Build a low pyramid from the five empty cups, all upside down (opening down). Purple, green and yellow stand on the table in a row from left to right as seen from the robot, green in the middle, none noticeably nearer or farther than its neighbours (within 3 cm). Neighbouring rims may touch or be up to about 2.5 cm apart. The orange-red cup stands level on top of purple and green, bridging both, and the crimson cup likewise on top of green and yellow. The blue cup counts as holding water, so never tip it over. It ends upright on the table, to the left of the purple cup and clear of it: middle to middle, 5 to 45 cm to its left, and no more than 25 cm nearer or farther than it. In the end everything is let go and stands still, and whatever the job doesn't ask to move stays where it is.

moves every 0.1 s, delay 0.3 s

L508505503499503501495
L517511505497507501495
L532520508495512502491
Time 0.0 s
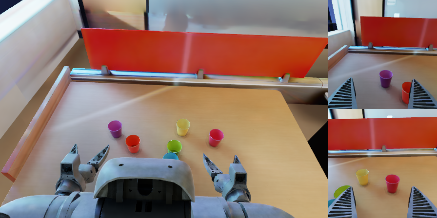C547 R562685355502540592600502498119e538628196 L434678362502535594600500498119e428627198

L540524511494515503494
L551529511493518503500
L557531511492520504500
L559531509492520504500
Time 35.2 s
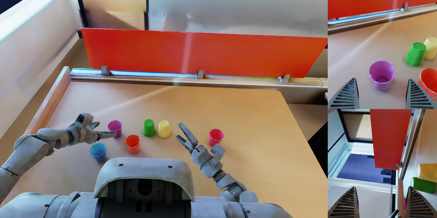C547 R522689391440489579500599514107e547676253 L434712408540564565585500448107e374638274

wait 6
L503505505
L505510510
L507513519
L508516525
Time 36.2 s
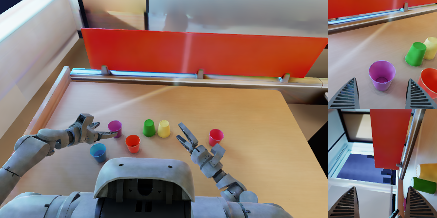C547 R522689391440489579500599514107e547676253 L435713408540564565585500447107e375638275

L508512525
L506508524
L504506518501499500495
L502504514501499500495
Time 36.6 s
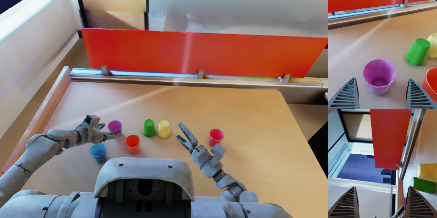C547 R522689391440489579500599514107e547676253 L439721413541565564585499447107e377642281

L501501508501499500490
L499499504500499500490
L499499502500500500490
L498500501500500501490
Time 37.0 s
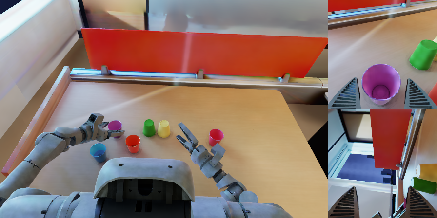C547 R522689391440489579500599514107e547676253 L442724419541564565585499447102e380645286

L499501499500500501490
L499500500500500501490
L499491499500500500495
L499481499500500500495
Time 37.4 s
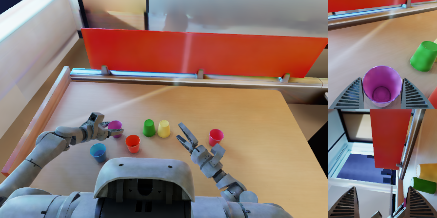C547 R522689391440489579500599514107e547676253 L442724420540564565585500448085e380645287

L502472499499499496495
L506470498498498493505
L511473498498497487500
L516477497497496481500
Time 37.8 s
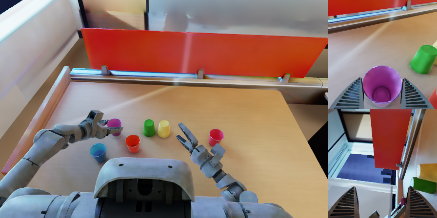C547 R522689391440489579500599514107e547676253 L441718420541564566585499448084e380644286

L518482496496494476500
L519484496496493473500
L521487495495493472500
L520487496495493472500
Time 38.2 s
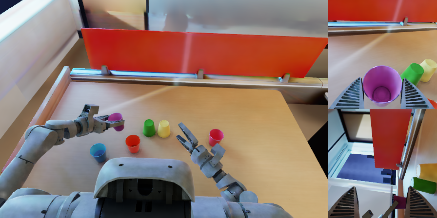C547 R522689391440489579500599514107e547676253 L446706420550556566586480453084e380646284

L520488497496493472500
L520489496496494472500
L519488498496493472500
L518487499496492472500e532526488
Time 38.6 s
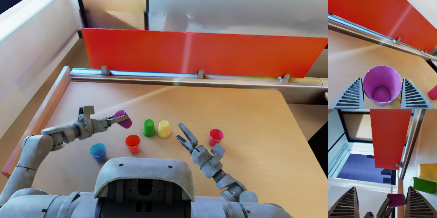C547 R522689391440489579500599514107e547676253 L452700419560542568578450462084e385653279

L518487499496492472500e535526487
L520488497496493472500
R491500503500497500495 L520488497496494472500
R483500507500495500495 L518488498496493472500
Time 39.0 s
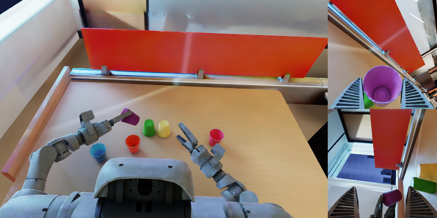C547 R522689391440489579500599514107e547676254 L460694418566519572553419473084e396664274

R468499515500492499490 L514489499497493475500
R458500520500490498490 L512491499497494478500
R450498526500489499490 L508493499498495483500
R447498531500489499490e501501546 L506496499498497488500
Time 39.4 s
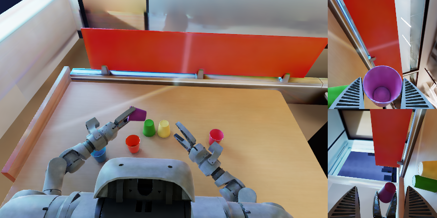C547 R518689392436489576499599514100e548676258 L468689417564500577521404482084e409671269

R449496534501492499490e495499543 L503498500499498494500
R457494538501497499494
R465494533
R471493527
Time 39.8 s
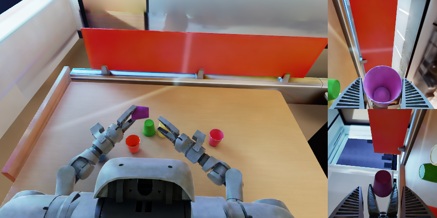C547 R498689402425490565498599513083e547677272 L471687416558490581502401486084e417674266

R480496520500501500495
R484497515500501499495
R491499509500500499490
R496500505500500500490
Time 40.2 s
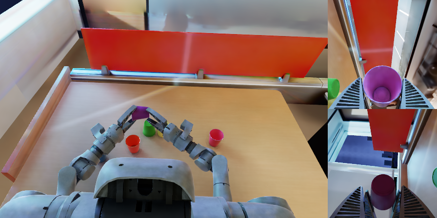C547 R485687413424490564498599514079e543676282 L472687416558490581501401486084e418674266

R499501502500500500490
R499501501501500499490
R499500501501500499490
R499499502500500500490
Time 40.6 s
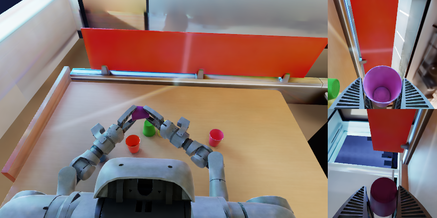C547 R482687416424490564498599513064e541675285 L472687416558490581501401486084e418674266

R499499501500500500490
R500499501500500500495
R500499501500500500495
R500499501500500500495
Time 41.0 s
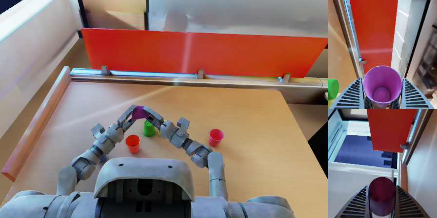C547 R482687416424490564499599514056e541675285 L471686417557489581501401486084e418674266

R500499500500500500505 L500501499500500500524
L500501499500500500524
L496501493500500500516
L492501487
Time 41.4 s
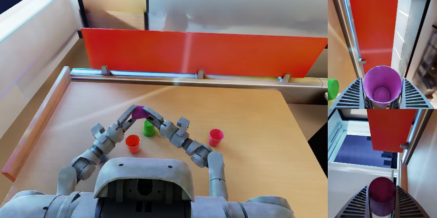C547 R482687416424490564499599514056e541675285 L471687417557489581501401486088e418674266

R498502501502499497500 L483503476
R497504501504497494500 L479503468
R495508503507495488500 L478504466
R494510504509494483500 L480504467
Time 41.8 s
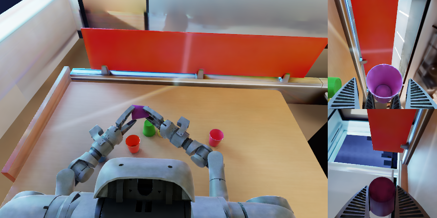C547 R482687416423490564499599514056e542675286 L469687413557489581501401486107e417674263

R493510506511492480500 L485503475
R493509507513491478500 L490502482
R494510508514491477500 L495499490
R494509508514491478500 L498499496
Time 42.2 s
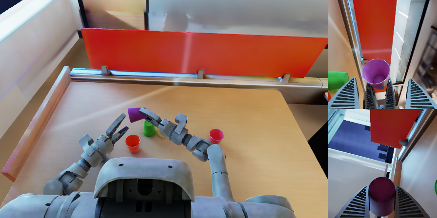C547 R478690417418499557515596523056e546675290 L461689402557489582501401486107e413671254

R493508509513491478500 L499497499
R494508509513491477500 L499498499
R494509509513490477500 L499498499
R494511508513490477500 L499498500
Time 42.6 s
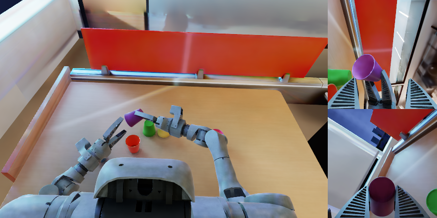C547 R473695418413517546539582542056e554672299 L459690398557490581501401487107e412669251

R494510509513490478500 L499498500
R493510508513491478500
R494510509513491477500
R494511509513491477500
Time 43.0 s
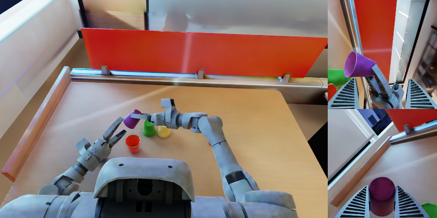C547 R469700420416538539554558561056e558668309 L459690398557490581501401486107e412669251

R495513510513491478500
R494515510513491478500
R496517510511492481500
R496516509509494485500
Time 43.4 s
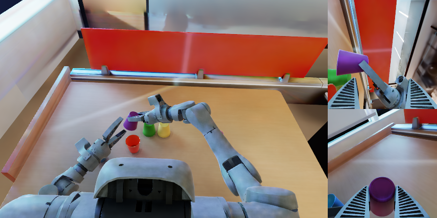C547 R465705422426557535558528576056e559662317 L459689398557489581501401486107e412669251

R498519507506496490500
R498521505504498495500
R500520504502499498500
R500518502
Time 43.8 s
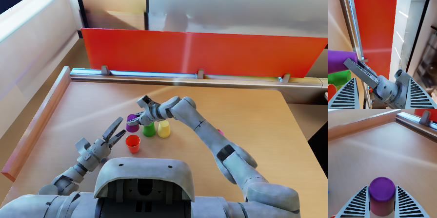C547 R463714424438569536554504584056e557658323 L459689398557489581501401486107e412669251

R501515500
R500513498
R500509497
R500505497
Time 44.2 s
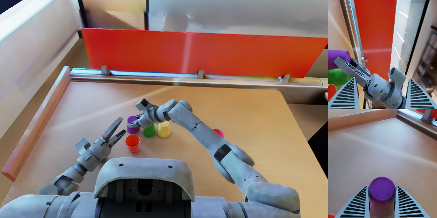C547 R463720426439570537553500585056e555658323 L459689398557489581501401486107e412669251

R500503498
R500503498
R500503498
R500503498
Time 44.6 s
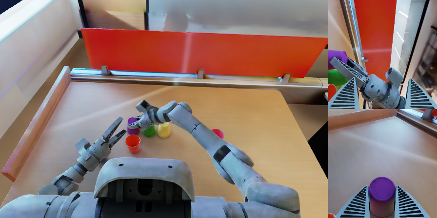C547 R463722426439570537553500585056e555658323 L459689398557489581501401486107e412669251

R500502499
hold
hold
hold
R500502500500500500517 L491502497500502500495
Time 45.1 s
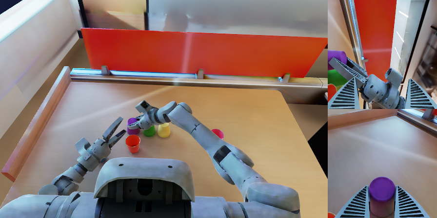C547 R463722425439570537552500585056e555658322 L459689398557489581501401486107e412669251

R500503500500500500517 L483504494500503501495
R502493498500500500512 L472509492499504501490
R505482497 L466511489499506501490
R511472492 L471510491499505501490
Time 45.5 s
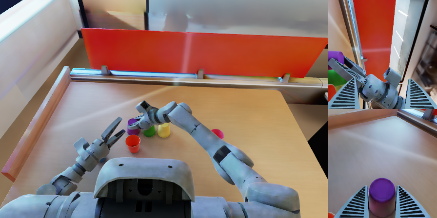C547 R463723425439570537552500585065e555658322 L456689397559489580501401486104e409668252

R514468486 L479510494499504502490
R519470470500501501538 L490507497499502501490
R523473456501501502538 L496505499499500501494
R524484442501500502521 L499504499
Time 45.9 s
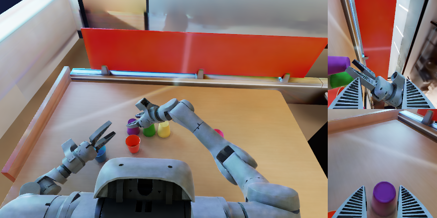C547 R463716424439570537552500586070e557658322 L446691394563489577500401486090e400665255

R524490437501500503500 L500504499
R521501443 L500504499
R518510450500500501500 L500503499
R513519466 L500503500
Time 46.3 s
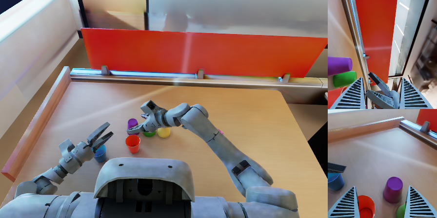C547 R470702406436566540552499585106e569664311 L443692394564490576501401486079e398663257

R508525477499500501500 L500502500
R505524491
R504523498
R503514501
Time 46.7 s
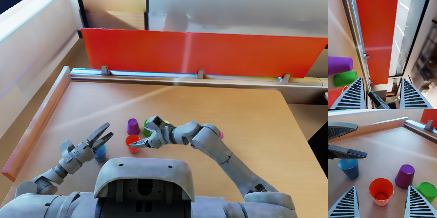C547 R475705389434564540552500586106e577669295 L443692394564490576501401486079e398663256

R503505501
R502501501
R502501501
R502501501
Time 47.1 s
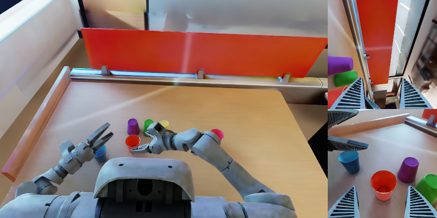C547 R476712388434564540552501585106e579670291 L443692394564490576501401487079e398663256

R502500501
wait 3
R495505504
R490509508
R482513513
R477516517
R478514515
R481510514
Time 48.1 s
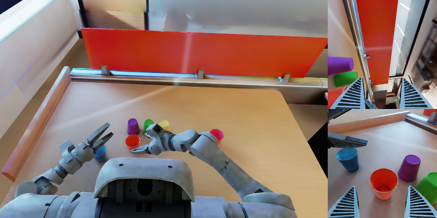C547 R474716389435565539552501585106e577671292 L443693394564490576501401487079e398663256

R485507511501501501495
R488505509501501501495
R493502505501500500490
R496499503501500500490
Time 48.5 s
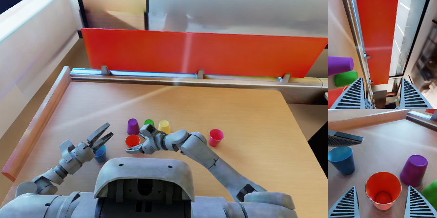C547 R467722394435565540552501585106e571671295 L443693394564490576501401487079e398663256

R498497503501500500490
R498498501500499500490
R498498501500499500490
R499498501500500501490
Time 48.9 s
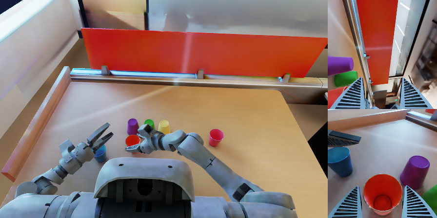C547 R465724395435564540553500585091e569672295 L443693394564490576501401487079e398663256

R499490500500500501495
R499481499500500500495
R501474500498501503495
R502468503497502506505
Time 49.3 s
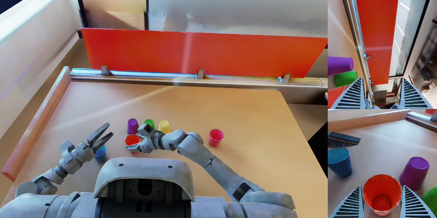C547 R465723396435564541553500585085e569672296 L443693394564490576501401487079e398663256

R504474503493504510500
R504481500490506514500
R507486502488508518500
R506487502487508522500
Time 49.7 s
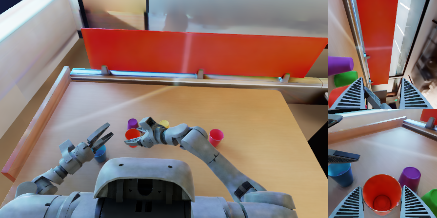C547 R466712398432561541555505584085e569671297 L443693394564490576501401487079e398663256

R507489503487509522500
R507491503487509522500
R506492504487509523500
R507492505487510523500
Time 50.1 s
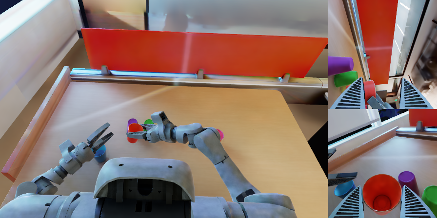C547 R469704401422547542559531574085e567673291 L443693394564490576501401487079e398663256

R507492505487510522500
R507492505487509523500
R507492506487509523500
R508492507487509523500
